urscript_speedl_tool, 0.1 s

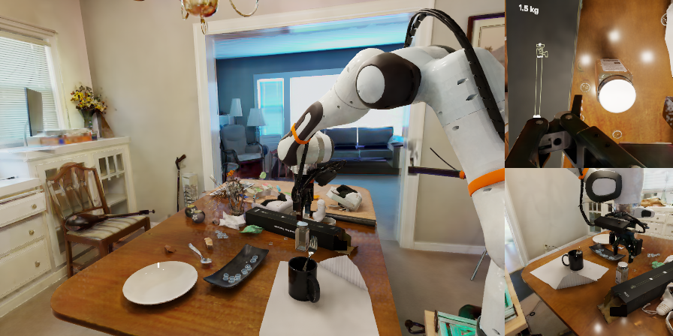R 186 397 996, 2 100 -1, -52 0 -85, 78. Camera 535, 0 20 98, 100 2 0

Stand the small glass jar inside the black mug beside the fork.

speedl(in_tool([0.003, -0.005, 0.001, 0.00, 0.00, 0.00]), a=5)
rq_move(27)
